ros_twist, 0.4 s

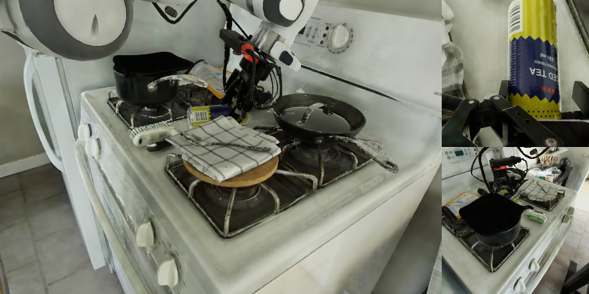R 659 129 35, -45 19 -87, 39 92 0, 74. Camera 228 -377 351, 54 65 -53, 79 -62 4

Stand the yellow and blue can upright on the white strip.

twist: {linear: {x: 0.002, y: -0.001, z: -0.002}, angular: {x: 0.00, y: 0.00, z: 0.00}}
gripper: {position: 0.070}
